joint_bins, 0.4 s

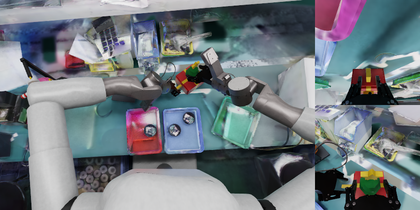R joints 80 63 -105 -110 83 19 -13, 494 -140 136, 61 46 -65, 61 -79 0, 70. L joints -85 19 113 -88 77 -33 -18, 447 -58 54, 30 -40 -86, 80 60 0, 35. Camera 138 3 855, 27 4 -96, 1 -100 -4

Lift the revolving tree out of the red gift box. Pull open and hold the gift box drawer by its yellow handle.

127 124 128 132 128 127 128 253 130 125 129 132 130 129 130 126
